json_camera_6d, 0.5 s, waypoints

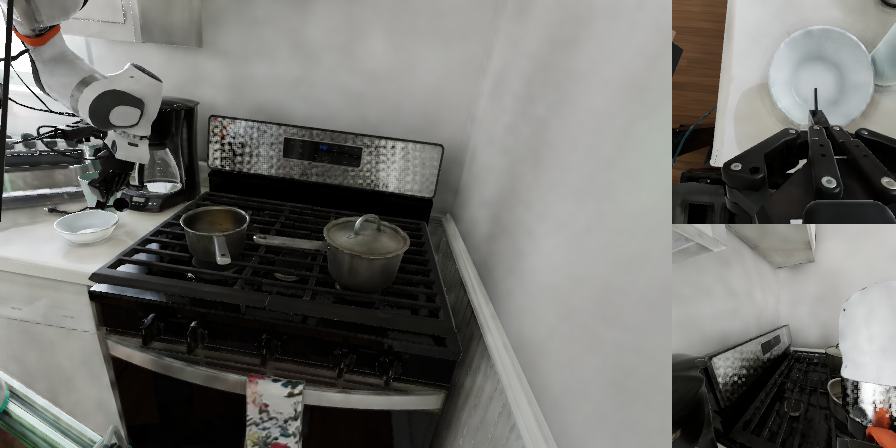R -572 -50 871, -52 78 36, 6 -38 92, 2. Camera 480, 10 -90 -41
{"arm": {"position": [-0.572, -0.050, 0.871], "rotation": [-0.855, -0.495, -0.155, 0.056, -0.384, 0.922], "gripper": 0.002}}

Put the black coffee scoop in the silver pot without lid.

{"arm": {"position": [-0.364, -0.064, 0.846], "rotation": [-0.851, -0.510, -0.124, 0.097, -0.385, 0.918], "gripper": 0.000}}
